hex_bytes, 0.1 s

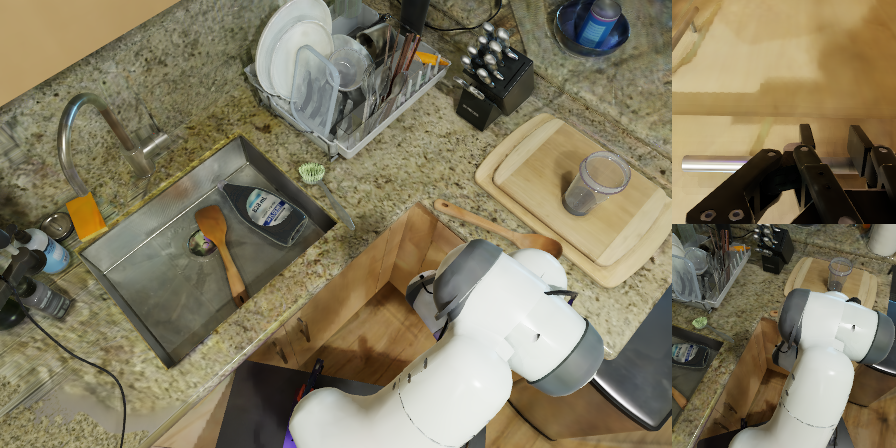R 396 1177 376, 31 89 32, -71 -1 71, 33. Camera 1081, 0 90 44, 100 0 0

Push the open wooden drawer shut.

7E18008117FC80A800A29
